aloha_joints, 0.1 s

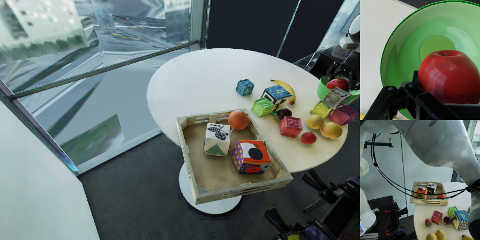R joints -39 35 -8 -103 9 136 -127, 448 -467 66, 0 1 -100, -97 26 1, 72. Camera 323 445 518, 57 -39 -72, -56 -83 0
[-0.676, 0.613, -0.140, -1.804, 0.150, 2.378, -2.221, 0.82]

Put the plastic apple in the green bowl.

[-0.684, 0.665, -0.130, -1.798, 0.161, 2.434, -2.235, 0.37]
